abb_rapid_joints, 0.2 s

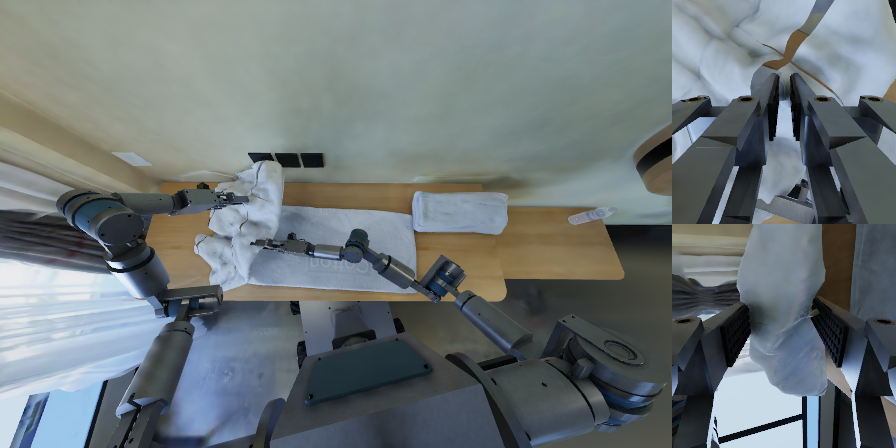R joints 132 -99 -136 -70 57 39 58, 440 265 170, 35 89 -30, -12 -28 -95, 46. L joints -138 -83 107 -104 -39 116 -43, 579 272 261, 34 -37 -86, 0 -92 40, 9. Camera 246 20 874, 28 -6 -96, -21 -98 0
T_ROB_R: MoveAbsJ [132.2,-99.0,-135.5,-69.8,56.6,38.7,57.6], vmax, fine, tool0;
T_ROB_R: g_MoveTo 45.9;
T_ROB_L: MoveAbsJ [-137.7,-82.7,106.8,-103.8,-39.2,115.7,-42.6], vmax, fine, tool0;
T_ROB_L: g_MoveTo 8.8;

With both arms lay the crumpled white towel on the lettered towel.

T_ROB_R: MoveAbsJ [132.2,-99.0,-135.5,-69.9,56.3,38.9,57.8], vmax, fine, tool0;
T_ROB_R: g_MoveTo 0.0;
T_ROB_L: g_MoveTo 0.0;
